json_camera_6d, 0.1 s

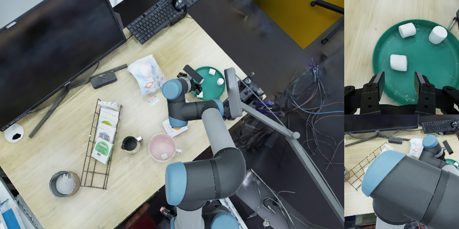R 108 -156 1355, 39 -21 90, 72 67 -16, 40. Camera 1372, 1 -22 -98
{"arm": {"position": [0.108, -0.156, 1.355], "rotation": [0.568, -0.714, -0.410, 0.725, 0.670, -0.161], "gripper": 0.040}}

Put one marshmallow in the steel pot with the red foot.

{"arm": {"position": [0.117, -0.167, 1.374], "rotation": [0.580, -0.702, -0.414, 0.715, 0.682, -0.155], "gripper": 0.040}}
